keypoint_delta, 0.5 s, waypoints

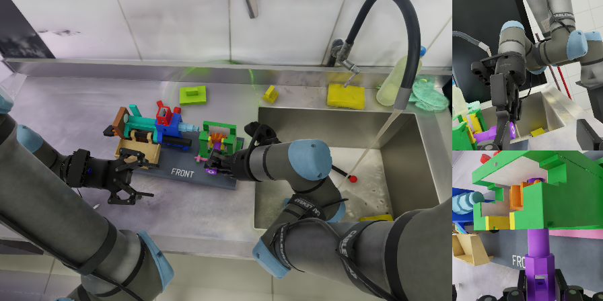R -62 681 323, -65 70 30, 69 71 -14, 29. L -203 636 269, 98 -5 -17, -15 27 -95, 67. Camera 1020, -4 88 48, 100 4 0

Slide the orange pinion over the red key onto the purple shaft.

R500499505520523494480481502 L500500499501499504499501496
